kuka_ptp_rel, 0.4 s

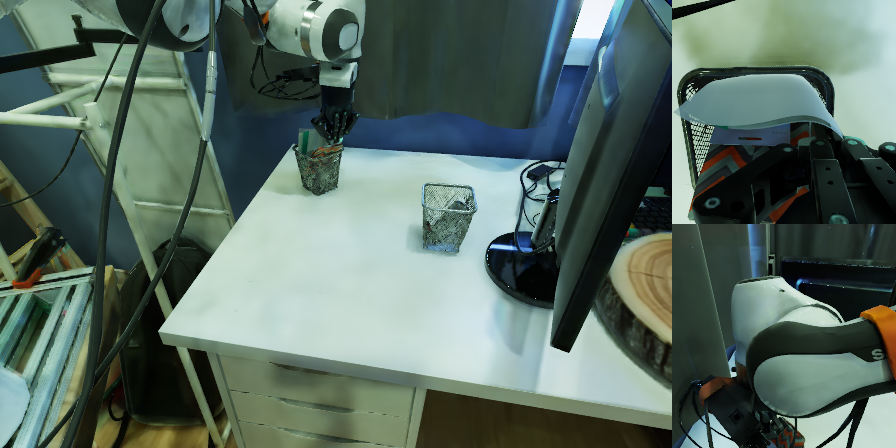R joints 33 65 17 -54 -11 116 113, 563 538 98, -8 4 -100, 92 40 -6, 5. Camera 334 -312 485, 22 79 -57, 96 -27 -2

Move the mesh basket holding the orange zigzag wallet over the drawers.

PTP_REL {A1 -0.99, A2 -3.95, A3 0.35, A4 -3.48, A5 0.37, A6 -0.58, A7 -0.02}
GRIP(0.5)
